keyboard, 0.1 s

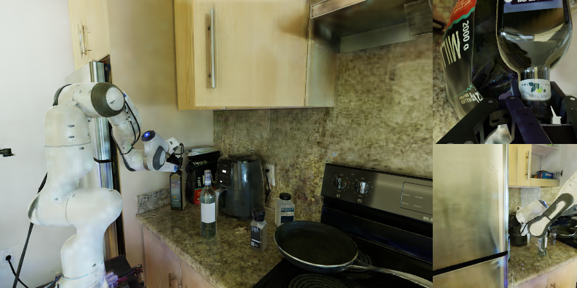R -236 302 1220, 22 61 76, -96 0 27, 37. Camera 565, 0 14 99, 100 1 0

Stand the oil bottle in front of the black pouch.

> a1 r6 s9 z41
